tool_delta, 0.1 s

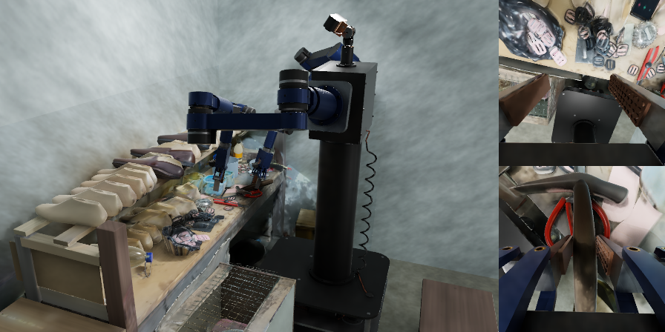R 30 868 2108, -30 94 -15, -44 0 90, 31. L -127 708 1695, -17 98 4, 16 -2 99, 75. Camera 911, 0 34 94, 100 0 0

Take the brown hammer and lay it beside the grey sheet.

R515496460500500499469 L503523488500489478500
